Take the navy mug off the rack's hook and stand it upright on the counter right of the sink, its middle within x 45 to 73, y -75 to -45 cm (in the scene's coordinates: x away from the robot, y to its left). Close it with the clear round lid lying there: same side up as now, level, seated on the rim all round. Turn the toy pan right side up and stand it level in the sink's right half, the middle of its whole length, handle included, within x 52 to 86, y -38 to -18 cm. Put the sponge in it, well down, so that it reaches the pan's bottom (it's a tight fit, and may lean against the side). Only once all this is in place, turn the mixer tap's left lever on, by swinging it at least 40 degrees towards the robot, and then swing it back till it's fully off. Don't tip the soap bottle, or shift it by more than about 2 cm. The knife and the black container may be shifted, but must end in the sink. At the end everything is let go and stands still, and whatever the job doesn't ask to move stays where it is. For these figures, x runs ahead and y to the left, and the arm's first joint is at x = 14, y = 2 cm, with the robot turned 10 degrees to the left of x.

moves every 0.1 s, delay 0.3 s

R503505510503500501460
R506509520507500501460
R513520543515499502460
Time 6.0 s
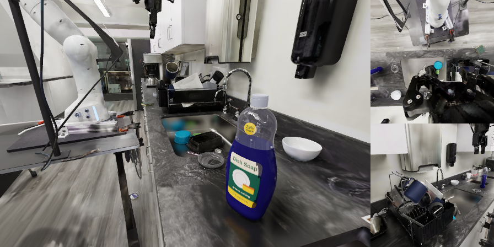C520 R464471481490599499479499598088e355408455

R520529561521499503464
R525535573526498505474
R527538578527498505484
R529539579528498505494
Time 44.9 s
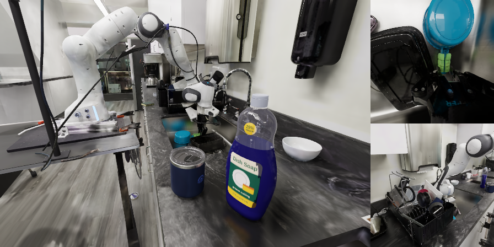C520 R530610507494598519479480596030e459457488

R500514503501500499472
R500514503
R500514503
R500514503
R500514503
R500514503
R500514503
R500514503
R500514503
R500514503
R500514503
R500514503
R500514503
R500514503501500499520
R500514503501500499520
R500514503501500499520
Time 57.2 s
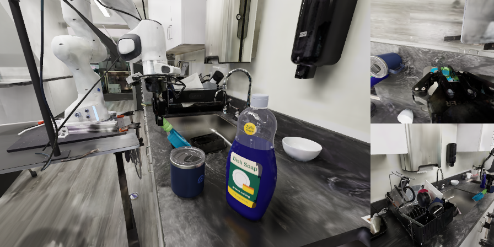C520 R481553406505599488464513592028e409407454

R602521515
R598529514
R594535514
R585546512
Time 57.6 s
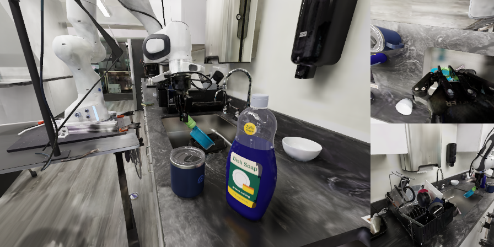C520 R505553413505599486462515591028e421412455

R578553511
R564555508
R552553505
R529547501502500501490
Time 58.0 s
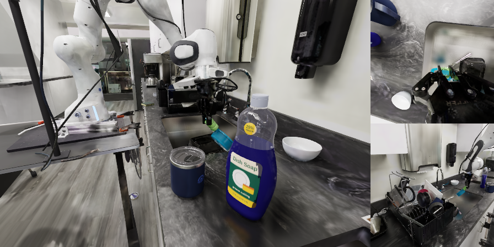C520 R529559418505599486462515591028e437422456

R511541497
R495535494
R486530493
R481529492501500497490
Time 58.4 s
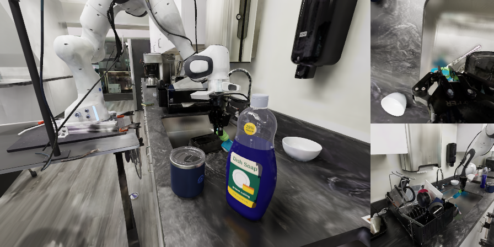C520 R539572420503599485462515591028e448434455

R475528493499500497490
R471530493498500497490
R468530493498501497490
R467533494497502497490
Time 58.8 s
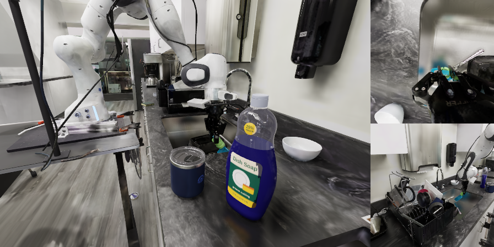C520 R534579417502599486464514592028e450437453

R464536494497503498490
R464539495497503498490
R466541495497504498490
R471543496497503499490
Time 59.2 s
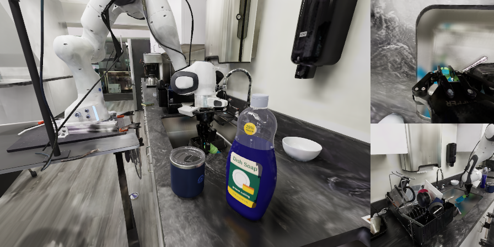C520 R524586414504599484467516593028e450437453

R475543497498503499490
R482542499498503499490
R486541500499502499490
R491537501499502499490
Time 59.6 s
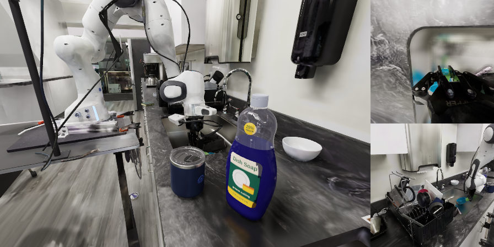C520 R514594412504598482472519594028e452439453

R494534502
R498526503
R501521503
R503516504500499499522
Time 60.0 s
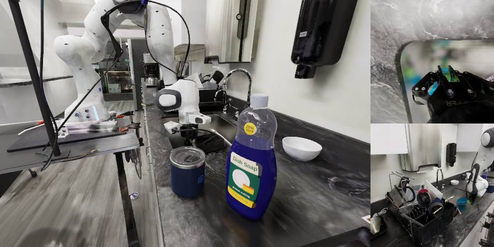C520 R509602410504598480476520595028e454444453

R504515504500499499522
R504514504500499499522
R505514504500499499515
R506512503500499499506
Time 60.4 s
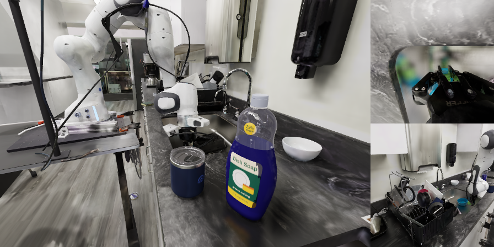C520 R508604410504598480477520595031e456446453

R505509502
R504505501
R503501500
R501498500
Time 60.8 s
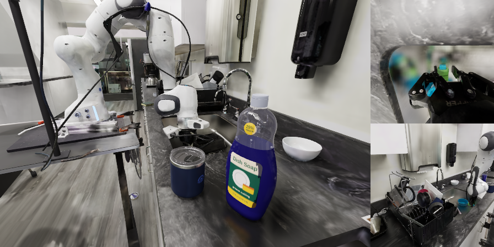C520 R508607411504598480476520595049e457448453

R500497500
R499497500
R498498500
R498498500
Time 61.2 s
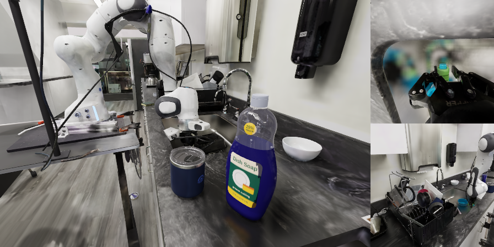C520 R509609411505598480476521595049e457450453

R498498500
R499497500
R499497501
R499497501
R499498501
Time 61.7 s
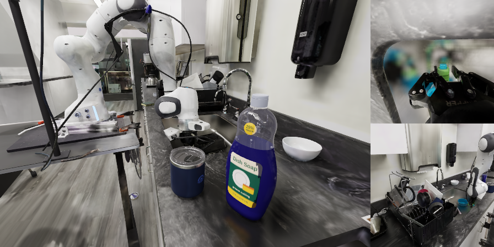C520 R509609411505598480476521595049e457450453

R498498501
R497499501
R497499501
R497500501
